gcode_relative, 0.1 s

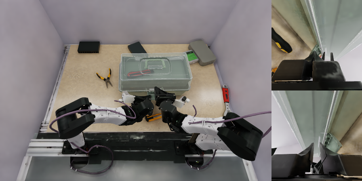R 285 -112 142, 98 1 -20, -20 -3 -98, 21. L 265 -66 100, 88 -19 -44, 40 -21 89, 0. Camera -109 12 864, 48 0 -88, 0 -100 0

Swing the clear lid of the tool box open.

T1 G91 G1 X2.8 Y0.1 Z9.3 A-0.2 B1.4 C0.1 S20.8
T2 G91 G1 X-0.4 Y-0.2 Z-0.2 A0.1 B-0.3 C0.0 S0.0
